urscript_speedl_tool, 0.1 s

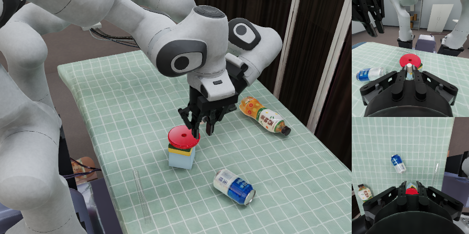R 71 676 773, 0 100 0, -92 0 -38, 30. L 89 751 932, -67 52 -53, -62 0 79, 14. Camera 901, 0 63 77, 100 0 0

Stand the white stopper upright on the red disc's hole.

speedl(in_tool([0.000, 0.000, 0.000, 0.00, 0.00, 0.00]), a=5) # right
rq_move(166) # right
speedl(in_tool([0.012, -0.002, 0.016, 0.00, 0.00, 0.00]), a=5) # left
rq_move(243) # left
